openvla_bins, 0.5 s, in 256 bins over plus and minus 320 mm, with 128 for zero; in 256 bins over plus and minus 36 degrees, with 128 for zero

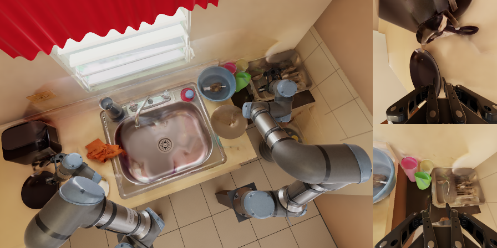R 464 -218 1216, 6 -19 98, 96 -26 -11, 45. L -706 317 1137, -62 49 61, 67 -9 74, 22. Camera 1395, 0 -30 -95

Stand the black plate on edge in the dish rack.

128 128 128 128 128 128 130 128 128 128 128 127 128 0
